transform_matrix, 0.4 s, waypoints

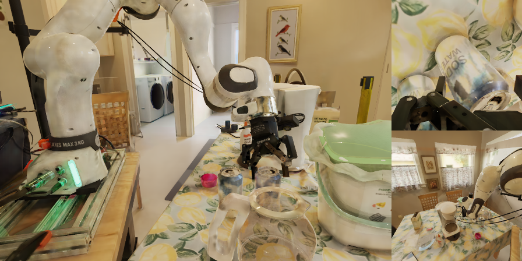R 516 -131 94, -6 -50 -86, 60 -71 37, 86. Camera 260 -633 383, 12 96 -27, 99 -14 -4
matrix: 0.799 0.599 -0.063 0.516 0.494 -0.711 -0.501 -0.131 -0.345 0.369 -0.863 0.094; gripper: 0.086

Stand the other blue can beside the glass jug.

matrix: 0.799 0.598 -0.065 0.515 0.492 -0.712 -0.501 -0.108 -0.346 0.369 -0.863 0.145; gripper: 0.085
